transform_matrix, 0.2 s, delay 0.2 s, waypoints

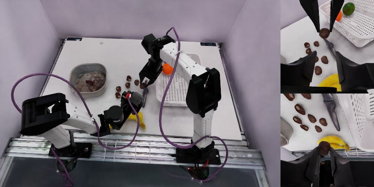R 311 -42 147, 7 21 -98, -48 -85 -21, 30. L 241 -5 129, 88 -47 -5, -47 -85 -24, 50. Camera -164 -49 821, 52 3 -85, 5 -100 -1
right matrix: 0.877 -0.476 0.067 0.311 -0.479 -0.853 0.206 -0.042 -0.041 -0.213 -0.976 0.147; gripper: 0.030
left matrix: -0.068 -0.470 0.880 0.241 -0.231 -0.851 -0.472 -0.005 0.971 -0.235 -0.050 0.129; gripper: 0.050

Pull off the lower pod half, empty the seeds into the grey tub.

right matrix: 0.877 -0.480 0.011 0.300 -0.472 -0.857 0.207 -0.040 -0.090 -0.187 -0.978 0.136; gripper: 0.025
left matrix: -0.087 -0.469 0.879 0.247 -0.203 -0.855 -0.477 -0.008 0.975 -0.219 -0.021 0.134
